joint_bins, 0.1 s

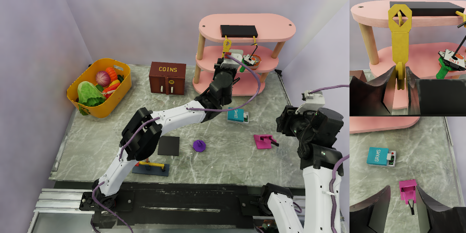R joints -18 40 45 -31 -12 -7, 255 -352 239, 90 -6 -42, -7 -100 1, 40. L joints -56 130 111 34 -47 11, 465 -137 315, 98 -12 17, -13 -99 1, 14. Camera -144 44 846, 55 1 -83, 2 -100 1

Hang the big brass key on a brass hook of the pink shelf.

128 128 128 128 128 128 118 128 128 128 129 128 128 0
